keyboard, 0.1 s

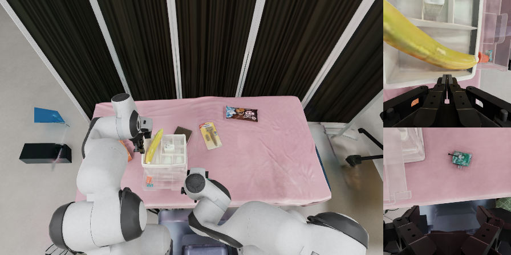R 0 1090 317, 2 98 18, 100 0 -9, 85. L -264 998 501, 7 98 -20, 2 -20 -98, 2. Camera 1244, -2 85 53, 100 2 0

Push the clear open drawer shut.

R> a13 r2 i1 q1 L> x1
